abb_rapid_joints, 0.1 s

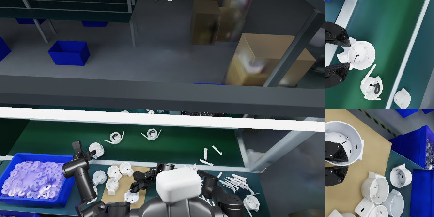R joints -40 -7 76 -97 -16 48 35, 235 255 111, -20 70 -69, 98 21 -7, 6. L joints -15 32 30 -94 15 78 -22, 502 570 168, 66 6 -75, 26 -96 15, 33. Camera -71 73 1383, 63 -4 -77, -3 -100 2
T_ROB_R: MoveAbsJ [-39.7,-7.4,76.0,-97.3,-16.2,47.6,35.5], vmax, fine, tool0;
T_ROB_R: g_MoveTo 6.1;
T_ROB_L: MoveAbsJ [-15.0,31.6,30.0,-93.8,14.9,78.3,-21.8], vmax, fine, tool0;
T_ROB_L: g_MoveTo 33.0;

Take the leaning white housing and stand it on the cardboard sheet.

T_ROB_R: MoveAbsJ [-41.1,-3.5,81.1,-92.8,-13.6,47.7,35.9], vmax, fine, tool0;
T_ROB_R: g_MoveTo 0.0;
T_ROB_L: MoveAbsJ [-17.6,30.7,28.2,-89.9,11.7,75.4,-17.2], vmax, fine, tool0;
T_ROB_L: g_MoveTo 32.4;
